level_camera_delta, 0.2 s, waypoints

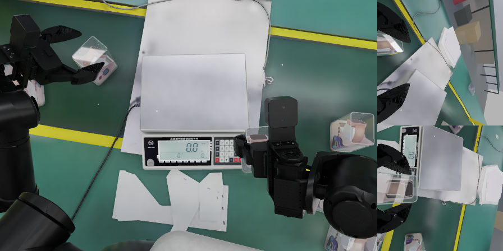R 158 757 137, 1 88 47, 100 -5 7, 67. L -226 773 356, 65 58 50, 61 0 -79, 92. Camera 1008, 0 98 21, 100 0 0

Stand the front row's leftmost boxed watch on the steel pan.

R489499520500497501459
